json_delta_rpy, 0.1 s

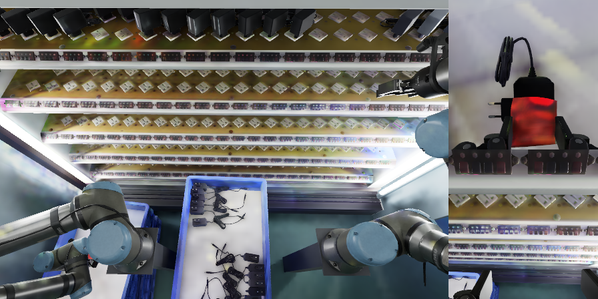R 375 -440 424, 49 2 -87, 2 -100 -1, 88. L -7 759 -389, 11 -3 -99, -31 -95 0, 45. Camera -98 39 956, 48 1 -88, 0 -100 -1

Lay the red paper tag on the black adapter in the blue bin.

{"left": {"position": {"x": 0.9, "y": -0.2, "z": -1.6}, "rotation": {"roll": 0.0, "pitch": -0.3, "yaw": 0.2}, "grip": 0.05}}
